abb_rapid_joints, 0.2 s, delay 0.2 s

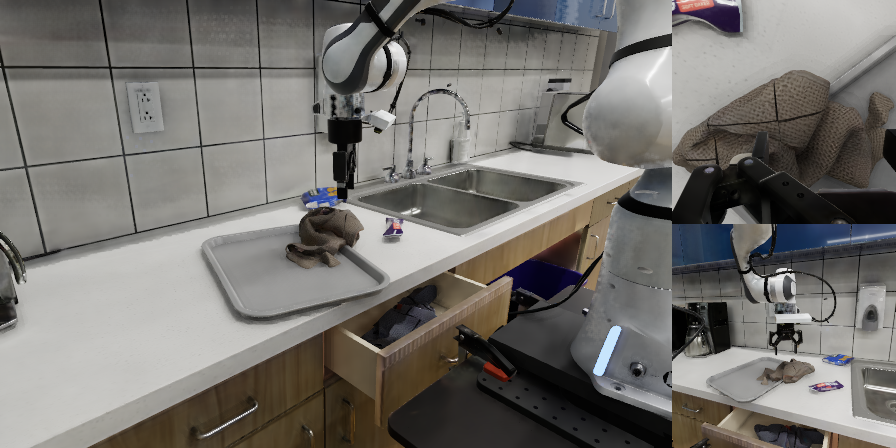R joints -22 20 22 -116 -11 133 -33, 589 -13 137, -3 -1 -100, -60 80 1, 84. Camera -122 649 397, 71 -63 -32, -67 -75 0
MoveAbsJ [-22.0,19.8,21.8,-116.2,-10.9,132.7,-33.3], vmax, fine, tool0;
g_MoveTo 84.4;

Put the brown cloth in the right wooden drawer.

MoveAbsJ [-20.5,25.7,21.7,-107.6,-13.2,130.4,-36.6], vmax, fine, tool0;
g_MoveTo 83.7;
